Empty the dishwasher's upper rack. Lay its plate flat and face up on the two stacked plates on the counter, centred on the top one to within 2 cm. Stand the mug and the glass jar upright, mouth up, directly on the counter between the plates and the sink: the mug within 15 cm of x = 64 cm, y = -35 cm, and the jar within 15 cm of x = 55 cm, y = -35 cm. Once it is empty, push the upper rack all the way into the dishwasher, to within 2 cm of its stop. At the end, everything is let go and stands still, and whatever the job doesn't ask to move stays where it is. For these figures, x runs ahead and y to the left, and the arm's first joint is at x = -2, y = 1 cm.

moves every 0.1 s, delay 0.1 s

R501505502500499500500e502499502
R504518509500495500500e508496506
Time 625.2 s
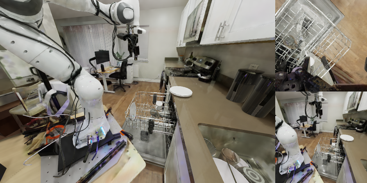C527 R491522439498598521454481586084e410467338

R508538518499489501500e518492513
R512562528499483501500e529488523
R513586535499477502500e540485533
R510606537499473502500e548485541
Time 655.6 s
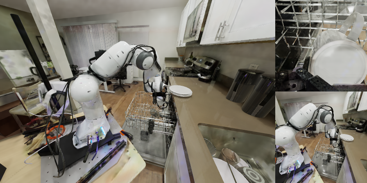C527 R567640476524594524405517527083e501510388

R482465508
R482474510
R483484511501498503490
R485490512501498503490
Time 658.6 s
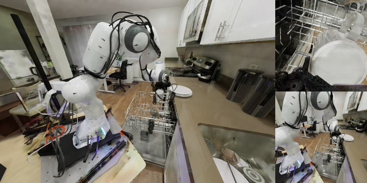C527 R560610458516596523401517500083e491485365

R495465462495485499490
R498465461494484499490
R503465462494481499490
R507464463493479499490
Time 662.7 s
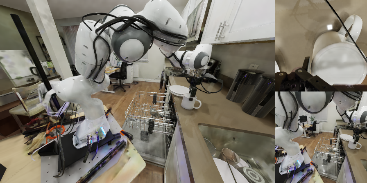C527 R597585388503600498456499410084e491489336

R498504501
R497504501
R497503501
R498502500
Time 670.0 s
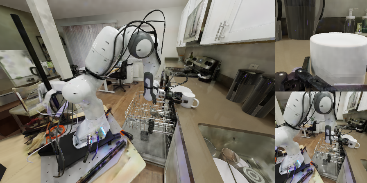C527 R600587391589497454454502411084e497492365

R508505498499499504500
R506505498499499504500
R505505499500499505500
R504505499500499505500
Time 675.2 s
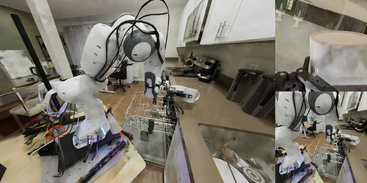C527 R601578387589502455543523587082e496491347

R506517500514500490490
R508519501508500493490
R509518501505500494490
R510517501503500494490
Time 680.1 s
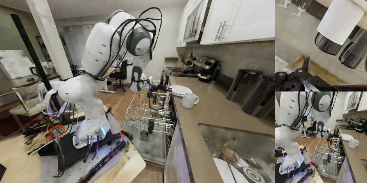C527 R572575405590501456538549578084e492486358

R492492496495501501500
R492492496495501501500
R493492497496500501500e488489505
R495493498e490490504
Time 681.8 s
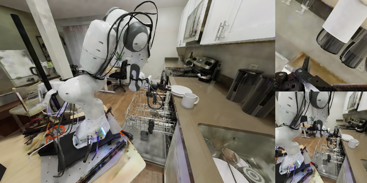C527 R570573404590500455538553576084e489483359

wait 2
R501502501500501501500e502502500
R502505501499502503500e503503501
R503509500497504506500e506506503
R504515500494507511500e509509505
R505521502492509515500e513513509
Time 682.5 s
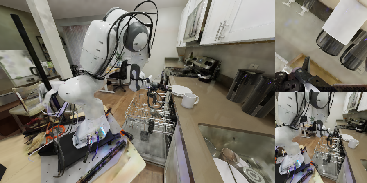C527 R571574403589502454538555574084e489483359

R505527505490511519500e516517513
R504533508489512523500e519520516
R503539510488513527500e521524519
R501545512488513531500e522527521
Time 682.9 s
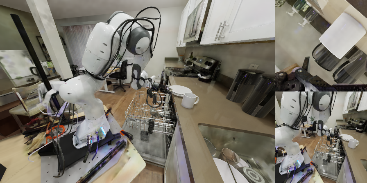C527 R572580403582512444534568565084e492486362

R498549514488512535500e522530524
R495553517488511538500e522532526
R491556520488510541500e521535529
R487558524489508542500e520537532
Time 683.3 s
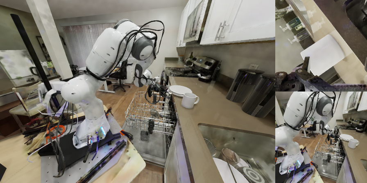C527 R571593406568531433514584553084e496492368

R483560528490507544500e519539535
R480560532492505544500e516541537
R477559536494503544500e514542538
R475557539496501544500e511542539
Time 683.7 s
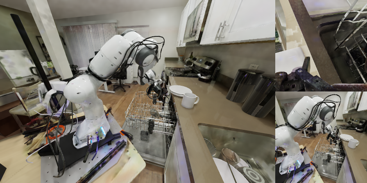C527 R567608414547549427480587545084e500501377

R474555541498499543500e508542539
R474552542500497541500e505542539
R474549543501496538500e502542538
R474545542502495535500e500541537
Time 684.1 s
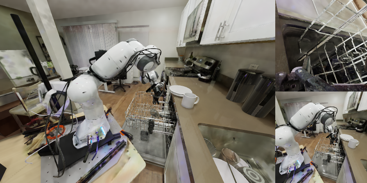C527 R559623425525564427446571544084e502510386

R475541541503494532500e498539535
R476538539503494529500e496537533
R478533536504494525500e495535530
R480529531503494522500e495532526
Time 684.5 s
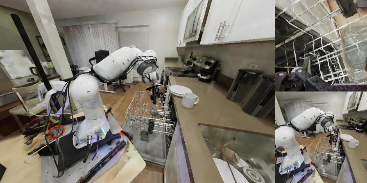C527 R553633438508573432424549543084e501518395

R482525526503495518500e495528522
R484521519501496514500e495524518
R486518511500497511500e496519514
R488514505498498507500e497515511
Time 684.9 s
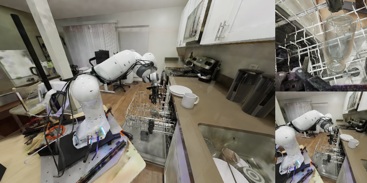C527 R550637447500577437416534541084e500523399

R490511500498499505500
R490510498497500504500
R490509496497500504500
R490509496497500504500
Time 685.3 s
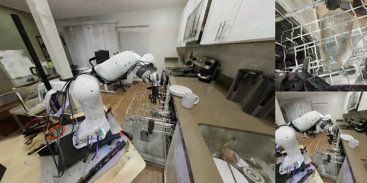C527 R550639448499578437414532541084e499525401

R491507496496500503500
R493504497497500502500
R495500497
R498497498
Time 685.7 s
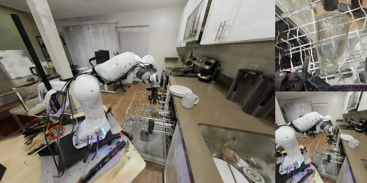C527 R547642448497577436413530540084e499527402

R500496498
R501496498
R500498499
hold
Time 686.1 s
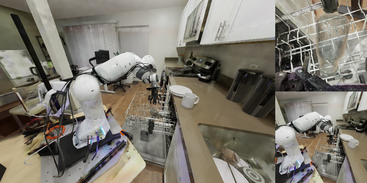C527 R547641447497576435413530540084e499527402

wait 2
R499506495497501501500
R499512491495502502500
R500520487493502503500
R501527485493502503500
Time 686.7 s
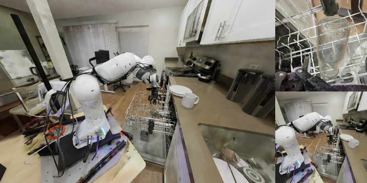C527 R547641445495574433413530540084e499528402

R500530483495502502500
R500530482497502501500
R500527482
R501524483
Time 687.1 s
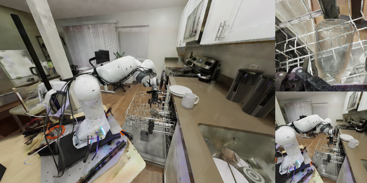C527 R546650438492569428413530539084e500535403

R502521486
R502521487
R501520487502499498500
R501520487502499498500
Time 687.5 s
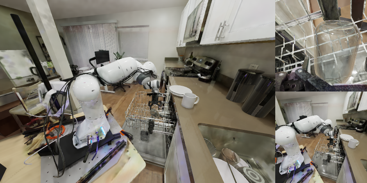C527 R546654434490568428413530540084e501536402

R501519487502499497500
R501519488502499497500
R502516490502499497500
R502514492502499496500
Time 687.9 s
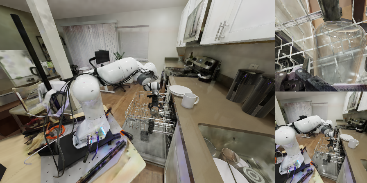C527 R545658430489568428413528540084e502537400

R502511496502499496500
R502509498502499496500
R502508499502499496500
R502507500502499496500
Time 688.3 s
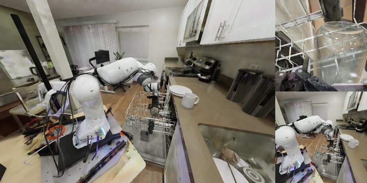C527 R545659429489568428413528539084e502537400

R503507500502499496460
R503507500502499496460
R501505499502500496460
R500504499502500497460
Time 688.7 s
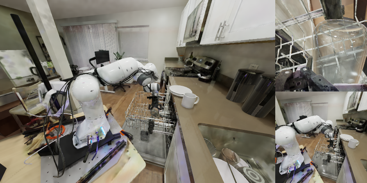C527 R546659429491569428413529539074e502537400

R500504499502501497460
R500504499502501498460
R500504499
R500504499
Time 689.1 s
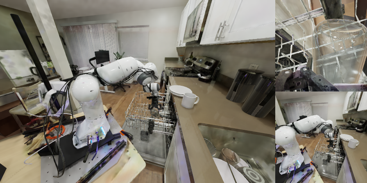C527 R546659430492570429413530539074e503536399

R500504499
R500504499
R500504499
R500504499
R500500498
R499496497
R498489496
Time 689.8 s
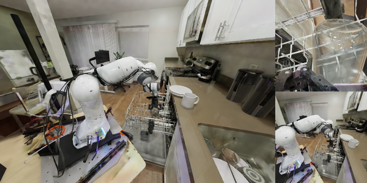C527 R546659430492570429413531539074e503535399

R496482495
R494471493
R492461491
R490451490
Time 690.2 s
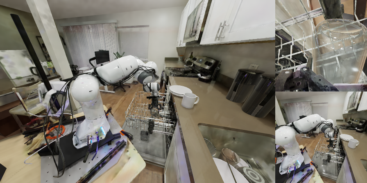C527 R545658429492571430414530541074e503532397

R489444490
R488439491
R488437491497500501490
R488435492497500502490
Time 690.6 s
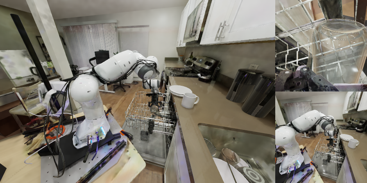C527 R544647427493572431414531540074e503522393

R489435492496500502490
R490438494496500502490
R491442495497500503490
R492452496497500503490
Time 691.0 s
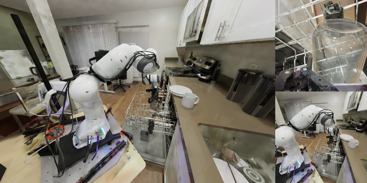C527 R543634426494572431414532540074e501512390

R492460496497500504490
R493470496497500504490
R493477497497500505490
R493480498497500505490
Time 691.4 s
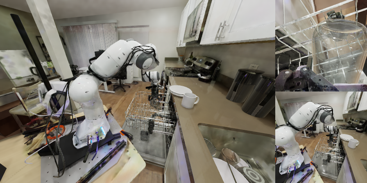C527 R543627425495572431415533541074e499507388

R493481499497500505490
R494481499497500505490
R495481500498500505490
R497483501498499504490
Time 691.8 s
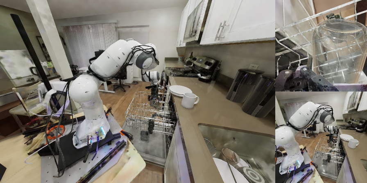C527 R542627425494571430415533541074e499507388

R500487502499499503490
R501492502
R501498501
R501502501
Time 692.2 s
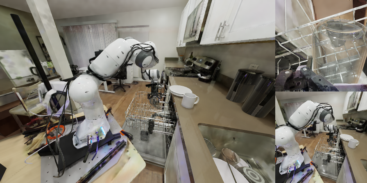C527 R541622425492570429413530540074e498505388

R501503501
R501504501
R501504501
R501504501
R501504501
R501503501
R501502500
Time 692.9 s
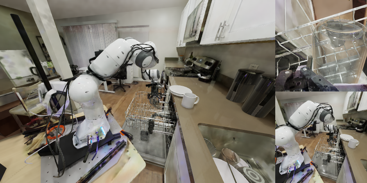C527 R541622425492570429413530540074e498505388

hold
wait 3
R502494495502501494490
R503489490503502489490
R505482484506502482490
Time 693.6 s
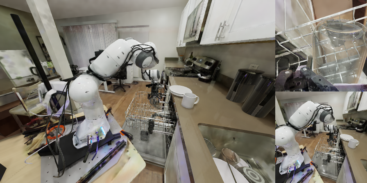C527 R542622425492570429414531541074e498504387

R506477477508502477490
R504472471509502474490
R501468467510503472490
R499467466510503471490
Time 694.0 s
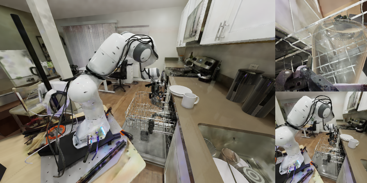C527 R546618422503575434422543546074e494496383

R497467466510502471490
R496468466510502471490
R495469466510502471490
R495469466511502471490
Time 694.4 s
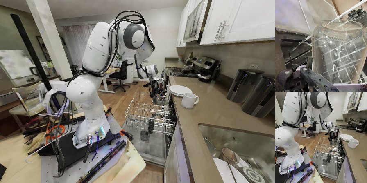C527 R549610415520578441438557553074e484482376

R495469466511502471490
R495469466511502471490
R495469466510502471490
R497470465511502472490
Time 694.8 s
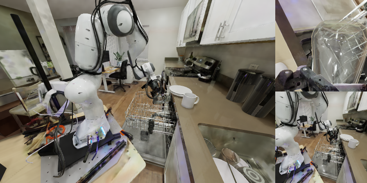C527 R551601408539575447457566561074e471472371

R500471464511502472490
R503472462511502473490
R505472461511502473490
R507474461512502474490
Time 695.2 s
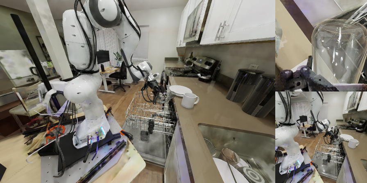C527 R555592399557566452478569569074e459467369

R508475461512502474490
R509476462512502475490
R509477463512502475490
R509479464512502476490
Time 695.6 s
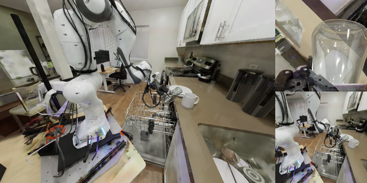C527 R562583389572552455500566576074e452464367

R508480464512501476490
R509484465511502476490
R509487465510502475490
R510494468510502475490
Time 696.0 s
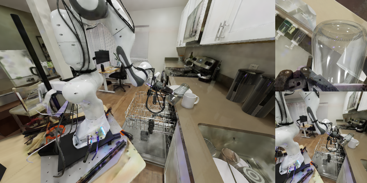C527 R569576379583536457518554582074e450464365

R511501471510502476490
R512509473511502477490
R514514474511502478490
R516517474511501478490
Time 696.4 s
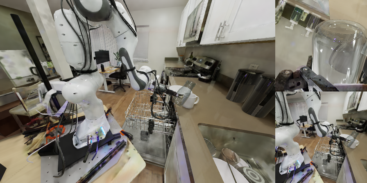C527 R575571371589516456535540585074e455465364

R518518475512501478490
R520518476512501478490
R522518477512501478490
R521521479511501480490
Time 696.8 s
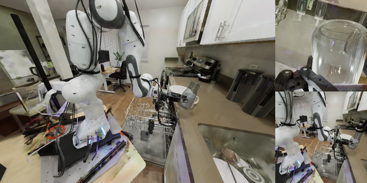C527 R581571363589497454545521587074e469470363

R519525481510501483490
R515529486509500487490
R511532490507499490490e544533480
R507533495506498495490e537530477
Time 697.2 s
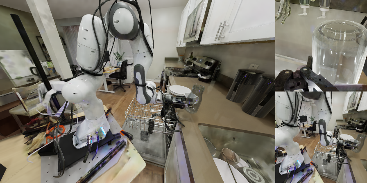C527 R586574357586483451550506586074e482478361

R503533497505498498490
R501529498505499500490
R499524500504498501490
R498518503504498501490e513513476
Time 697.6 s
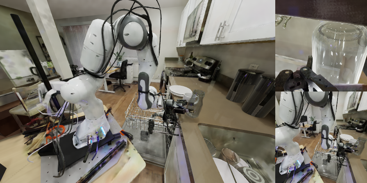C527 R588580356585481450551502586074e491485358

R497514503503497501490e510512472
R497511501503498501490
R497511500502498502490
R497509502501498503490
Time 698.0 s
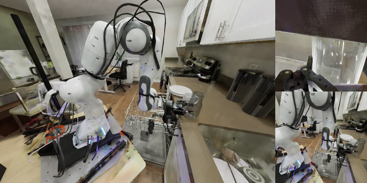C527 R588582356585480450551499586074e494488354

R497507505501498503490
R497506504500498503514
R496504502500499502510
R497503500500499502510
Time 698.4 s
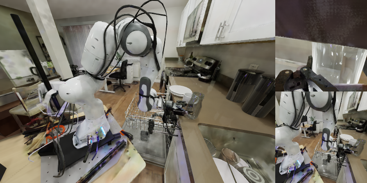C527 R588584356585482451550499587077e495489351

R497503499
R497503499
R498502500
R499501500
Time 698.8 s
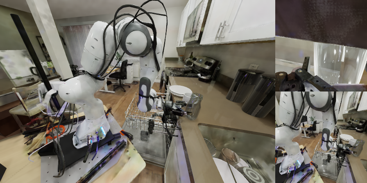C527 R588584356586483451550500587084e495489351

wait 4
R495499503
R489499506
R482499511e500501493
R475498513e501502490
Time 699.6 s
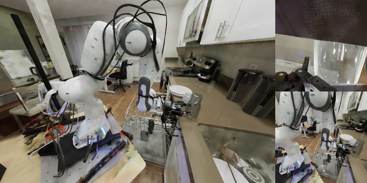C527 R586584358586483452548500587084e494488351

R471494513
R471494511
R474494508499503499500e503505488
R478493507499503498500e504507485
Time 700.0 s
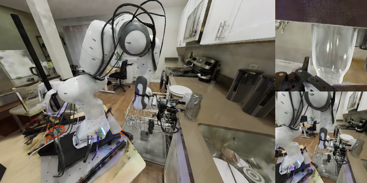C527 R579583363587484454547500588084e493487349

R481494503499503498500
R485497501500503499500
R487499501500503499500e508514479
R488498502500503499500e510516476
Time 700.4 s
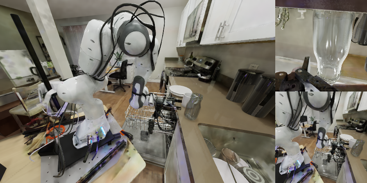C527 R574581365587483454547501588084e493487346

R491500500500503499500
R492501500501503499500
R492501501501503499500
R493500502e511519479
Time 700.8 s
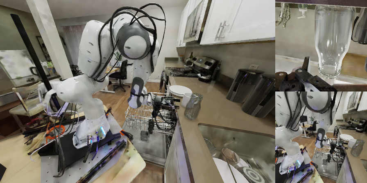C527 R572580366587484454547501588084e493488342

R495500501e510518480
R497501499500503499500
R498503496501503499500
R499502497500503499500
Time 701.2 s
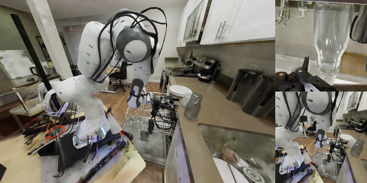C527 R571579366587484454547501588084e494490339

R499502499
hold
R502501500
R503500500
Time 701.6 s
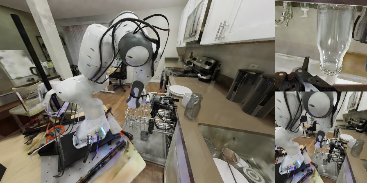C527 R570580366586483452549501587084e495492337

R503499500
R502499500
hold
hold
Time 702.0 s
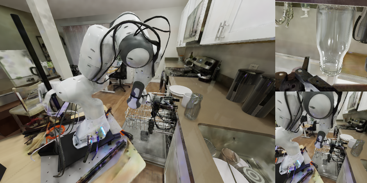C527 R570580366586483451550500587084e496493337

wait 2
R499503508501499501500e502501503
R497513528504496503500e508506509
R492527559507493508500e517515520
R483544594510489514500e526525534
R469561625513486520500e533535549
